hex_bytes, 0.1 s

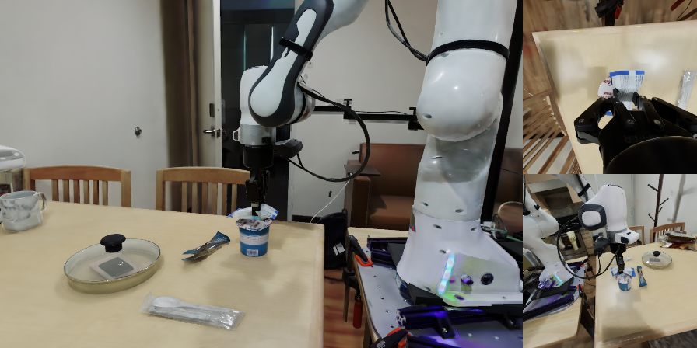R -3 274 775, 2 100 -1, -27 -1 -96, 37. Camera 399, 0 23 97, 100 -2 0

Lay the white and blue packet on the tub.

802800820800800800FF3
